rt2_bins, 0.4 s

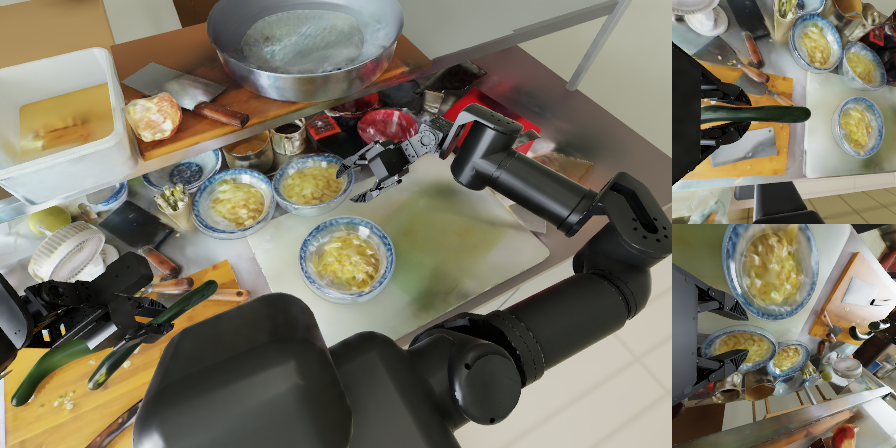R 444 -302 174, 36 57 -74, 83 16 53, 52. L 326 144 154, 11 -37 -92, -99 -10 -8, 26. Camera -20 -46 819, 50 -24 -83, -44 -90 0

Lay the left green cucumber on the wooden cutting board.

0 146 106 99 75 111 141 137 125 162 74 170 143 142 255
